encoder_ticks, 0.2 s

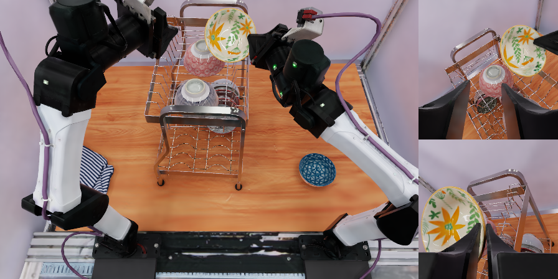R joints 41 80 87 -1 25 28, 381 -55 467, 96 26 8, 26 -82 -50, 5. L joints -24 87 136 -55 12 14, 321 136 558, 80 -59 -11, -60 -78 -21, 42. Camera -189 30 962, 51 3 -86, 1 -100 -3
2510,2964,3038,2039,2336,2363,5,1777,3039,3601,1422,2190,2207,42

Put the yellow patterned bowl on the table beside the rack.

2434,2912,3041,1960,2257,2382,0,1782,3045,3605,1415,2184,2206,42
